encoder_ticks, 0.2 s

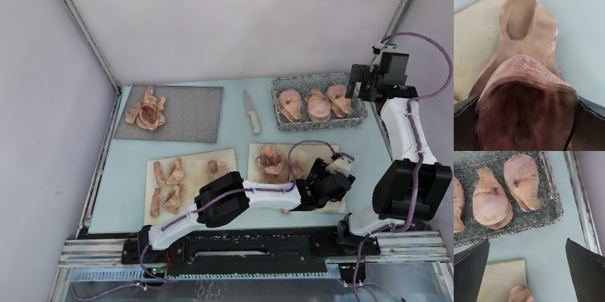R joints -12 85 79 -29 0 0, 419 -396 256, 80 -17 -57, -21 -98 0, 83. L joints -78 144 110 -1 -34 -21, 216 -297 50, 70 -55 -46, -62 -78 -1, 75. Camera -200 16 931, 53 4 -85, -2 -100 -6
1914,3020,2944,1719,2048,2046,83,1161,3683,3295,2039,1657,1812,75

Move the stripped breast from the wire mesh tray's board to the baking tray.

1914,3020,2944,1719,2048,2046,83,1160,3664,3303,2071,1656,1811,54
